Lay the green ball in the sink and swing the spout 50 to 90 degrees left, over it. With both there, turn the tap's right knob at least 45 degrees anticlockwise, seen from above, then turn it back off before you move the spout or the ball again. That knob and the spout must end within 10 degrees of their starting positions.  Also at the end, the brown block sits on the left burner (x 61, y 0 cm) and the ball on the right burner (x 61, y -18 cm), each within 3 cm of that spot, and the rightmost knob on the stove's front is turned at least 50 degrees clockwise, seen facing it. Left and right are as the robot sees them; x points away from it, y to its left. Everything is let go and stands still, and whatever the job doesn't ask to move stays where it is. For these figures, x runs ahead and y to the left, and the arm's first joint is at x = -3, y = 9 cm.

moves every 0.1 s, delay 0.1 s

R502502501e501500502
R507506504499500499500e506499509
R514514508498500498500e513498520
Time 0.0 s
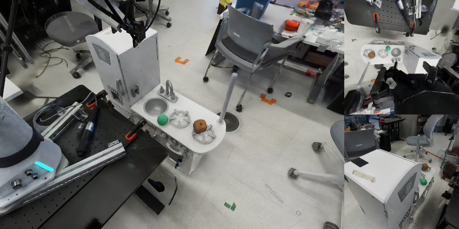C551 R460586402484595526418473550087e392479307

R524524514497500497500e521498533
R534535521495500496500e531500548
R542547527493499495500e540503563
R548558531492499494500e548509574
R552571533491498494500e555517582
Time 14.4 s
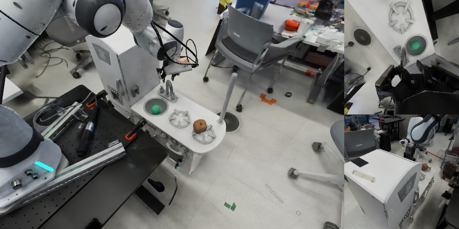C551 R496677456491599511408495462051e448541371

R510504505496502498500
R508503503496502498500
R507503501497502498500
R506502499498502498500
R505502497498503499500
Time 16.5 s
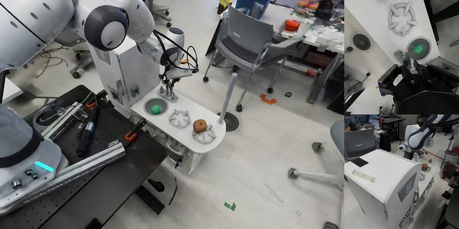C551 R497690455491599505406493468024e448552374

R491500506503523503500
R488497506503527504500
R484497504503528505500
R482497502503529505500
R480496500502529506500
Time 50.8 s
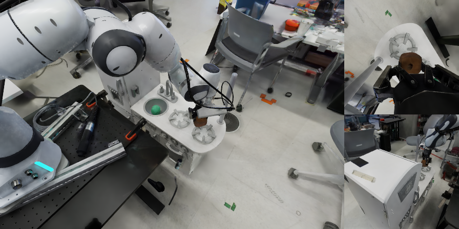C551 R539701401500600500403500478064e462559357

R501503500
R503501502
R503501502
R503501502
R503501502
R503501502
R503501502
R502501502
R501502501
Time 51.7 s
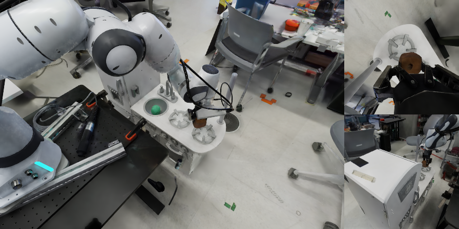C551 R539701401500600500403500478064e462559357

R500502501
R500503501
R500503501
R495503505
R489502509
R478502518
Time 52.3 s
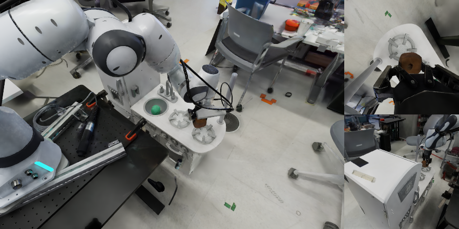C551 R538702402500600500403500478064e461559358

R469501525
R465500525
R461500525
R459498524
R459496522
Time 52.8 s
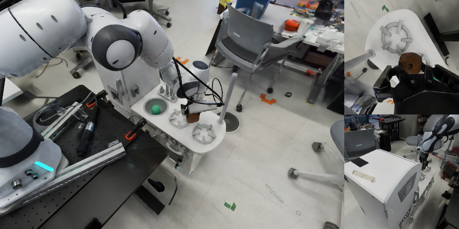C551 R528704413500600500403500477064e457559364

R459498521
R460501520
R468509513
R477516507
R487519500
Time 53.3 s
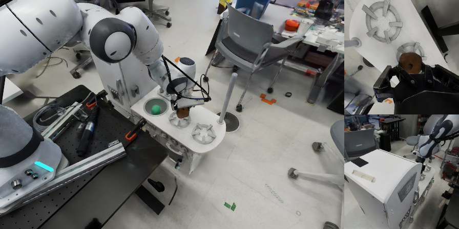C551 R515708422500600499403499477064e453560369

R495521496
R500515497
R503508499
R503503501501501499523
R503501501501501499523
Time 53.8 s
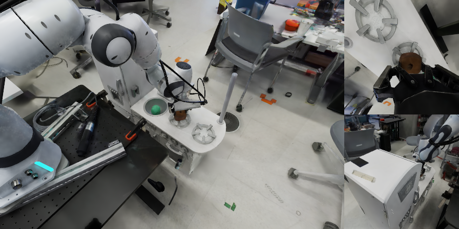C551 R513713421499600499403499477064e452563370

R502501500501501499523
R501501500501501499516
R500501500501501500508
hold
hold
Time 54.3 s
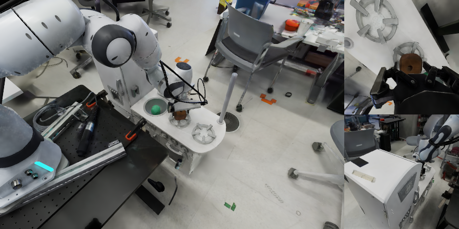C551 R514713421500600500402500478087e452564370

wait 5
R500490500
R500481500
R497463501
R494447501
R481446503502499502500
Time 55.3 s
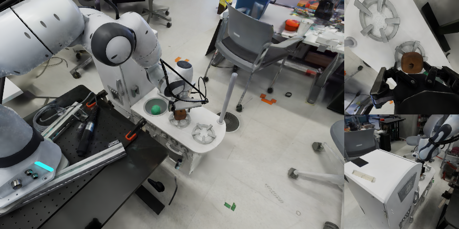C551 R516708423501600501402502479087e452560370

R469451504503498504500
R455470507505498505500
R447487509506497506500
R450497507506496505500
R452504508507496505493
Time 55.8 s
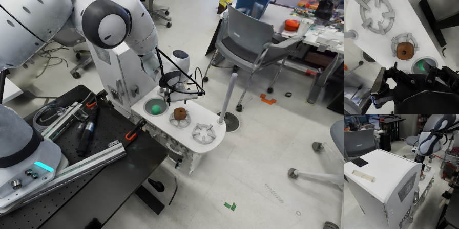C551 R505700429498600507402500478087e451550370

R454506510508496505493
R455506511508496505500
R458506512508496505500
R462507512507496504500
R466507510507496504500
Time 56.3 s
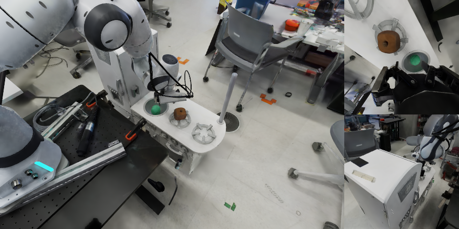C551 R491703435493598516403497476080e452550369

R471506509506496503500
R476505507505497503500
R482502504504497502500
R485501503503497501500
R486500503503497501500
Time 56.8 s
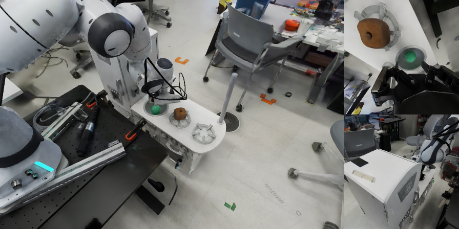C551 R484706438490597521403496475080e453552368

R485501503503497501500
R484501503503497502500
R484501503503497502500
R485501503503497501500
R488500502502497501500
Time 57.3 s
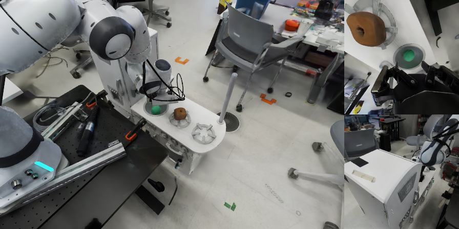C551 R481707439489597523403495475080e453553368

R490499501502497501500
R492498500501497501500
R493497500501497501500
R493497499501497500500
R493497499501497500500
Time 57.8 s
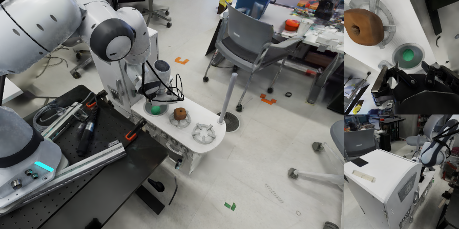C551 R480708440489596524404495474080e454554368

R494497499
R495497499
R497497499
R499497499
R500497499
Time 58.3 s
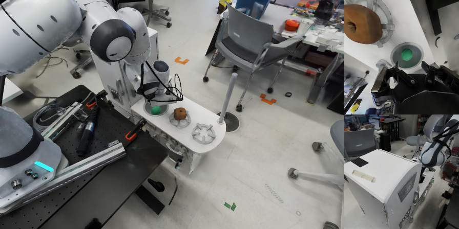C551 R478708440488596524404495472080e454554368

R500497499
R500497499
R500497499
R500498499
hold
hold
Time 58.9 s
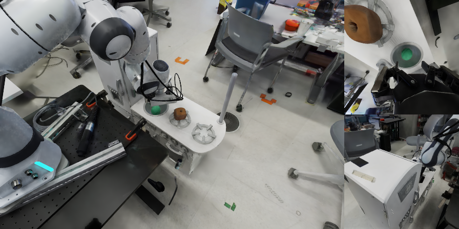C551 R478707440488596524404495472080e454553368

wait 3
R500511502
R498521505
R496536508
R496549512
R497554516
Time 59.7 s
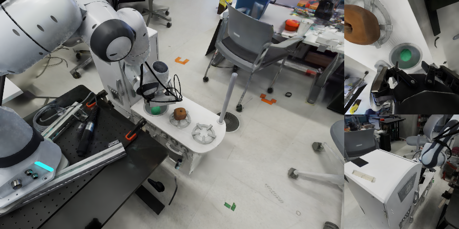C551 R476711439487596524404494472080e453557368

R499559518
R500561519
R503551517
R504543516
R505536514
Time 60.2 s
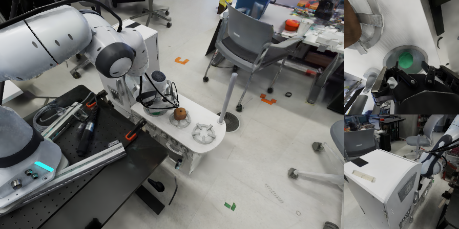C551 R473727443487596524404494472080e451571371

R506526512
R505519509
R505515507
R504512505
R503511504499500500460
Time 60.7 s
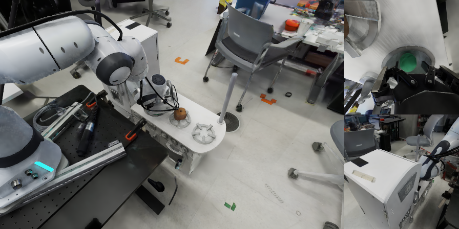C551 R474730445488596525404495472080e449577371

R502511504499499500460
R503509504500500500460
R505506505500500499460
R506502505501500499460
R505499504500500499460
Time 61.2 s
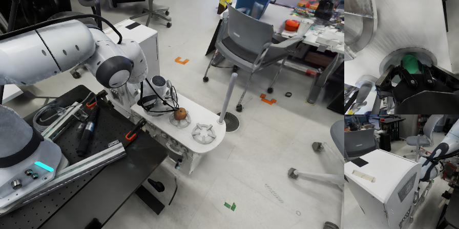C551 R474733445487596524404495472050e448580371

R503499502500500500460
R502499500500500500460
hold
hold
hold
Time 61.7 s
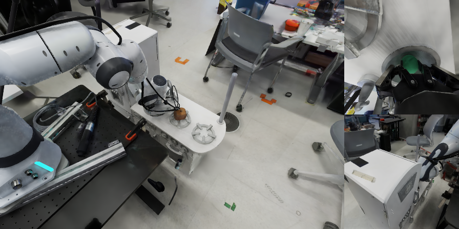C551 R475733446488596524404495471050e447581371

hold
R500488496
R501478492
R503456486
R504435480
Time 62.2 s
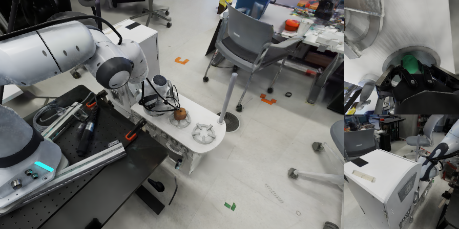C551 R476732445488596524404495472050e449577371

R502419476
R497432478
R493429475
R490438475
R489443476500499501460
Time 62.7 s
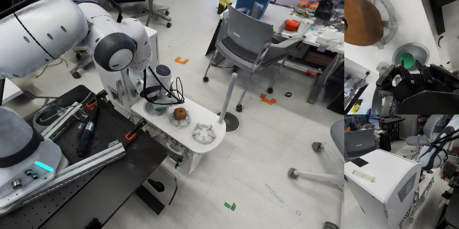C551 R481711441488596525404495473036e454559368

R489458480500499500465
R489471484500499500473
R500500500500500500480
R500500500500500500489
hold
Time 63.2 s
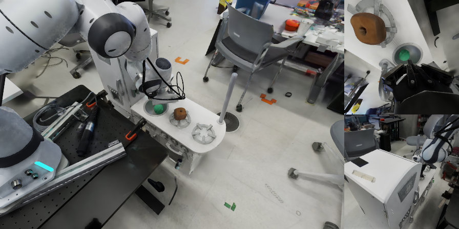C551 R481704438488596524404495473000e455550366

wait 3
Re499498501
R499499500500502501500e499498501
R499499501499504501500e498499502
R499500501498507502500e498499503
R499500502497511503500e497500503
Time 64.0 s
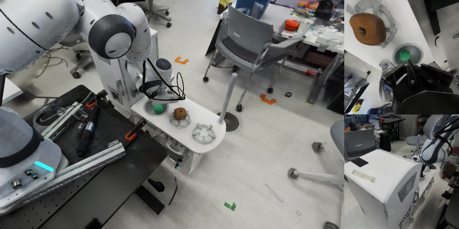C551 R481704439488596524403494476000e455550366

R499501502497514504500e497501504
R499501502496516504500e497501504
R500502502496518505500e497502504
R500503503495521505500e497503504
R500504503494523506500e497504505
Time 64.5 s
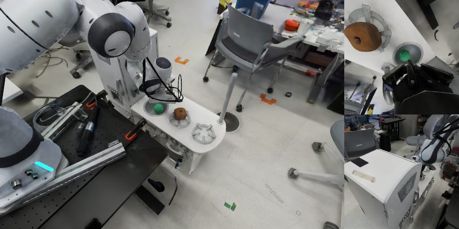C551 R480704439487597523401488496000e454551368

R500505503494524506500e497505505
R500505504494525506500e497506505
R500506504493527505500e497507505
R500506503493528505500e496507505
R500507503492529506500e496508506
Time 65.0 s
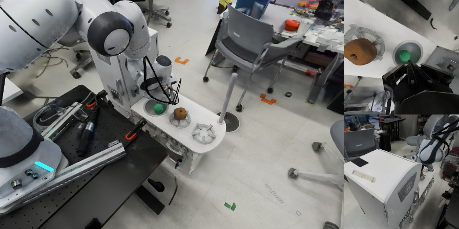C551 R480705441486597520407481530000e452551369

R500507503492530506500e496508506
R501507504492530505500e496508505
R501507503492531505500e496508505
R501507503492531505500e496508505
R501507503492531504500e496508505
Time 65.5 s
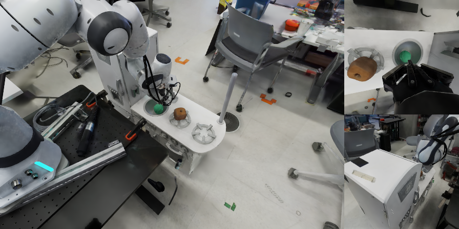C551 R479706443486598516427479565000e450553371

R501507503492530504500e496508505
R501506503492530504500e496508505
R501506502492529503500e496508505
R502506502492528503500e496508505
R501506502493527502500e496508504
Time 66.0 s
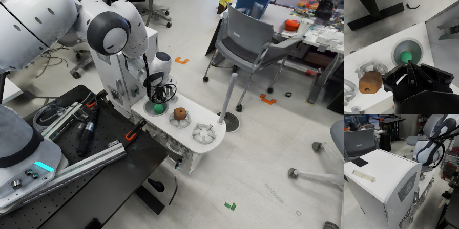C551 R479707444486598512458483589000e449554373

R501506501493526502500e497508504
R501506501493525502500e497508504
R502506500494523501500e497508503
R502506501494520501500e497507503
R502506500495518501500e498507503
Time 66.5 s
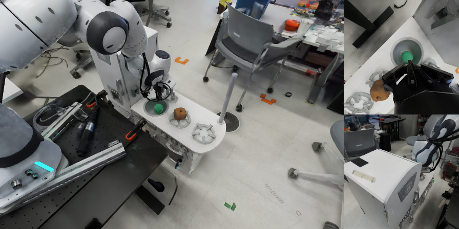C551 R479707445487599510488489599000e447555375

R501505500495516501500e498507502
R501505499496513500500e499506502
R501505499496510500500e499505501
R501505498497507500500e500505501
R501504498498504500500e500505500
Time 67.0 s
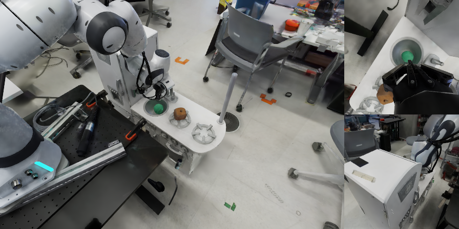C551 R479708446488599508504492600000e446556376

R502504498
R501504498
R501504498
R501504498
R501503499
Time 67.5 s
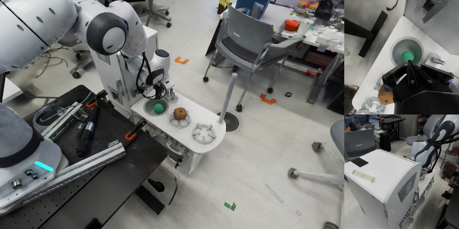C551 R479708445488599507506494600000e446557376

hold
hold
hold
hold
hold
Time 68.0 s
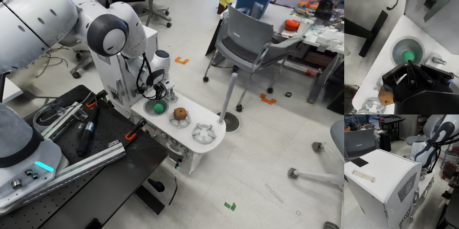C551 R480709445488599507506494600000e446558376

hold
R499501500500497500540
R499504501500494500540
R499509503500488500540
R499513505500484500540
R499516508500480500540
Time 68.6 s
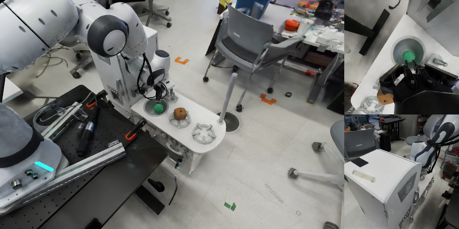C551 R480710445488599504498496600029e446559376

R498518510500479500540
R499520510501480500540
R499521511501482500533
R499523510501487500524
R499524510501491501516
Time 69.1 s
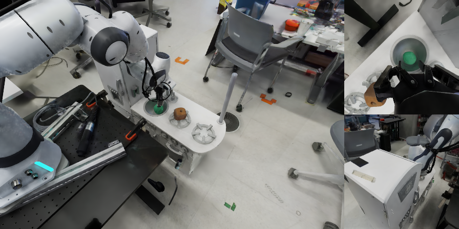C551 R479716446488599500478497597071e446567376

R498525509502494501507
R498525509502495500500
R498527508502496500500
R497526508502497500500
R498520508502497500500
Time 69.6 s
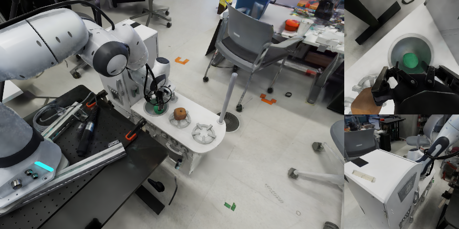C551 R479725446488599499475498597078e444576376

R498518508502497500500
R499515508502497501500
R499513508502497501500
R498512508502497501500
R498510508502497500500
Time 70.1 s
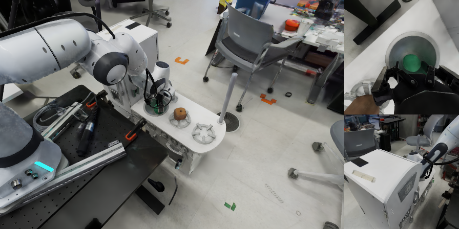C551 R479731446488599499475498597078e442583375

R497510508502497500500
R496510507502497501500
R497509507502497501500
R498507507502497501500
R498504507503497501500
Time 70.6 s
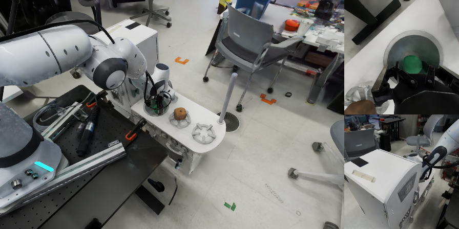C551 R478734447488599499475498597078e441587375

R497502507503497501500
R497501507502498501500e495503503
R497500507502498501500e495502503
R497500507502498501500
R497501505
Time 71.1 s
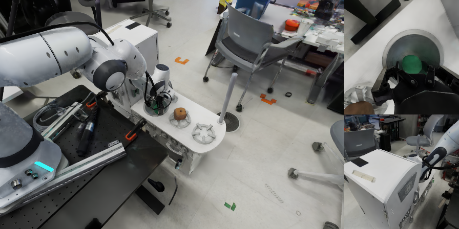C551 R478734448488599500474497596078e440589375

R499501502
hold
hold
hold
hold
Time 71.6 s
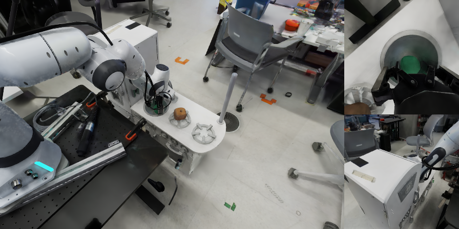C551 R478734448487599501473496596078e439589375

hold
hold
hold
R499500500500500500460
R500500500500500500460
R500500500500500500460
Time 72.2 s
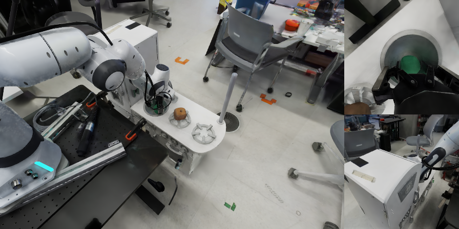C551 R478734448487599501473496596066e439589375

R500500500500500500460
R500500500500500500460
R500500500500500500460
R500500500500500500460
R500500500500500500460
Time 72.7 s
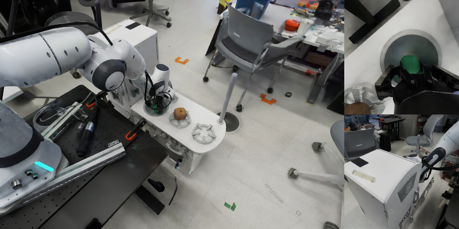C551 R478734448487599501473496596054e439589375

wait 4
R499496500
R499492499
R498481498
R497470498
R496454495
R495441491
R495428485
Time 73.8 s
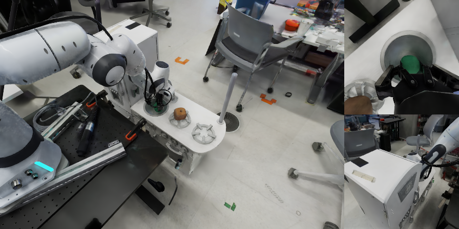C551 R478727450488599502471495596054e441580377

R494420479
R492426476
R490434475
R488455477
R487472481
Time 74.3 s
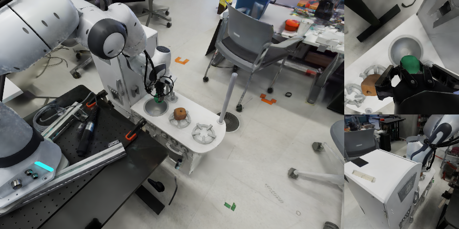C551 R480706448488599501471496595054e445560377

R487485484
R489491488
R491493490
R492494490
R491497490
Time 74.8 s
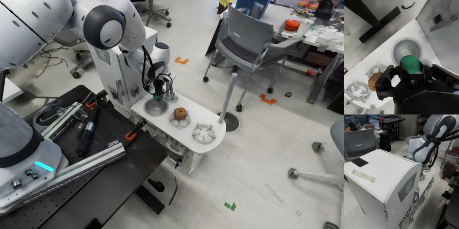C551 R479702447489599502472495596054e445553377

R490500491
R491503494
R494504497
R498503499
R501502501
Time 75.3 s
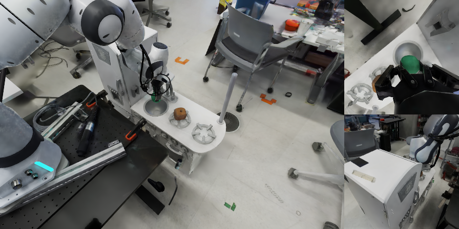C551 R476701444487599501473496596054e445550376

R502501502
R502501502
R502501502
R502501502
R502501502
R502501502
R502501502
R502502502
R501502501
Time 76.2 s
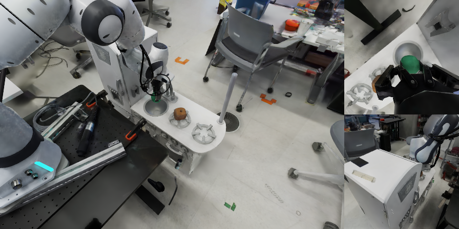C551 R477701444487599501473496596054e445550376

R501502501
R500503500
R500503500
R505499496500498499490
R511496491500497499490
R521489483501494498490
R530483476501491498490
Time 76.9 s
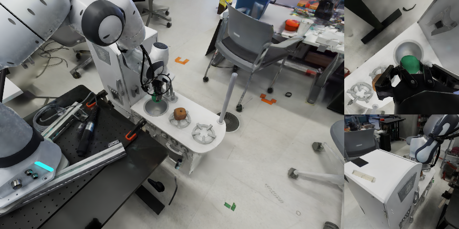C551 R479701443489599500471496596054e447550375

R533477473501489498490
R534475469501488498490
R531474467500486498490
R528475466500485498490
R516479473499489499490
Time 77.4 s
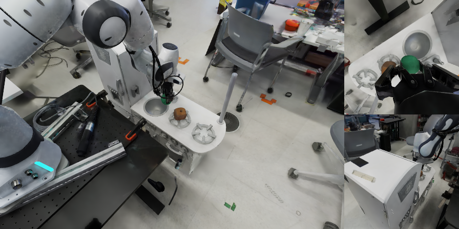C551 R495696434493600501459496591054e451547369

R516482473499488499490
R518484472499487499490
R524484468499485499490
R518486473499488500490
R520488471499488500490
